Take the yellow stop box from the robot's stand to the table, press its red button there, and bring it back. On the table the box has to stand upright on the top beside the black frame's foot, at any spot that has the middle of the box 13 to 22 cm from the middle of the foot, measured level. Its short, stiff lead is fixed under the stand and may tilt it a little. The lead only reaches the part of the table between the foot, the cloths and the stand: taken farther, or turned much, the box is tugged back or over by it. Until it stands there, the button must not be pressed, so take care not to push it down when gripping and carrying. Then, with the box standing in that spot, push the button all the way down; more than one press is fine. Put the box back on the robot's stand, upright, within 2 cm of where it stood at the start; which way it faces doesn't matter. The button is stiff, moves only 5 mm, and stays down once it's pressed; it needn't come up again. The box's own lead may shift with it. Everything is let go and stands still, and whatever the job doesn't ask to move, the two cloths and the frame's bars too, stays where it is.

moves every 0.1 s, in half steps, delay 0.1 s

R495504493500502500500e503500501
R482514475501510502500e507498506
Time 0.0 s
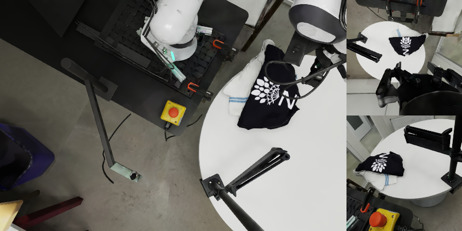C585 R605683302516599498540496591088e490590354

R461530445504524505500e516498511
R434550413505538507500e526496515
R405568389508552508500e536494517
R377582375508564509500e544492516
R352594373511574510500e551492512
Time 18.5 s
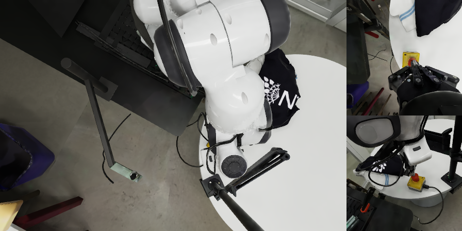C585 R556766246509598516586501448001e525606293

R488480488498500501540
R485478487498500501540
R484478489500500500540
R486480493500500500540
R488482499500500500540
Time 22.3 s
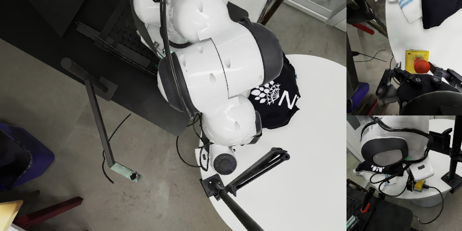C585 R553781246509598516584501446088e526616283

R511518486499508498500
R511518486499508498500
R511518486499508498500
R510516489499506498500
R508512494
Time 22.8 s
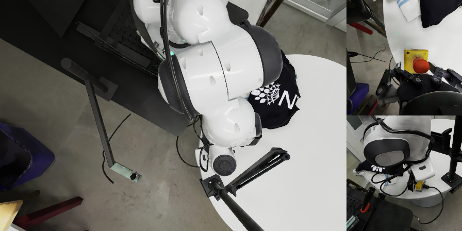C585 R553782245509598516583501444088e526617282

R507508497
R506502499
R504498500
R503494501
R501494502
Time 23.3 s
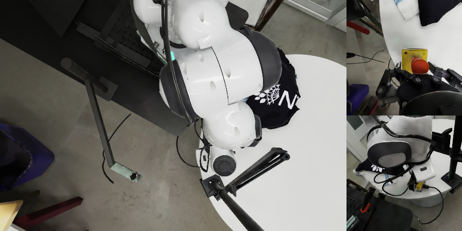C585 R554784244510598515582500443088e527619280

R499494503
R498494501
R498494501
R498496501
R498494501
R498496501
R498496501500500500460
R497496503500500500460
R497496503500500500460
R497498503500500500460
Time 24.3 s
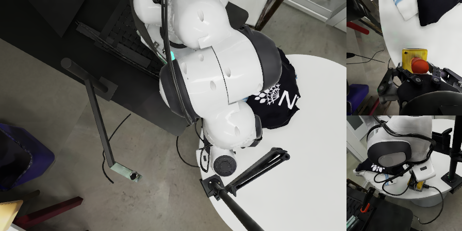C585 R555784244510598515582500443078e527619281

R497498503500500500460
R497498503500500500460
R497498503
R497498503
R499498503
hold
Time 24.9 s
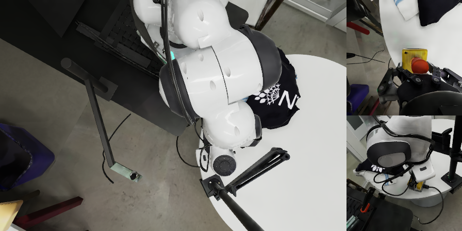C585 R554784244510598515582500443078e527619281

R500474500
R502450499
R497410503500496500490
R495376509502494499490
R477352523503490501490
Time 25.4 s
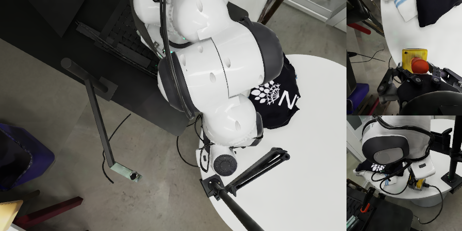C585 R554780244510599514582499443078e526616283

R460340533503486501490
R428352551503482501490
R404368564502480499490
R394406568502480499490
R398436566500482500490
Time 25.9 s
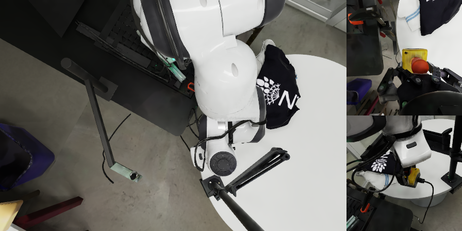C585 R545754249509598515585500448078e520597304

R408456560500482500490
R437470541500486500490
R439478535500486500490
R434482533500484500490
R423484538499484498490
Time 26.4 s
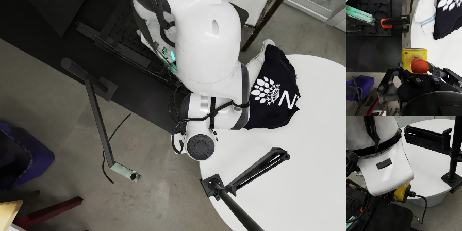C585 R530749261508598516588501453078e515591317

R435484526499486498490
R431484526497488499490
R429484527498488501490
R425486528496488502490
R439486520496488502490
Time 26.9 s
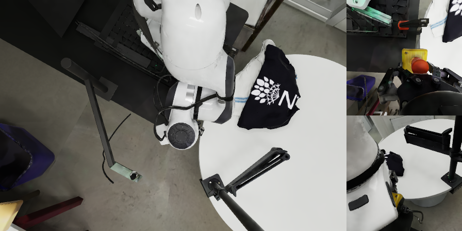C585 R518749269508598518590500456078e512589322

R448496512496490500490
R457504506496490500490
R461512500496492500490
R462514499496492502490
R469512494496492502490
